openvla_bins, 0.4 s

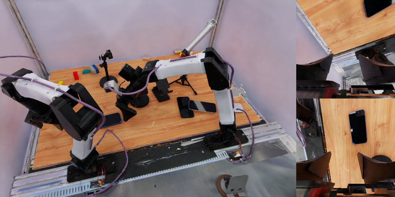R -110 62 882, -61 69 40, -17 -60 78, 84. L -388 108 770, 8 46 88, 99 8 -13, 86. Camera 779, 0 -71 -70

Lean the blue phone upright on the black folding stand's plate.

90 126 167 153 122 102 254 127 128 128 128 127 128 255
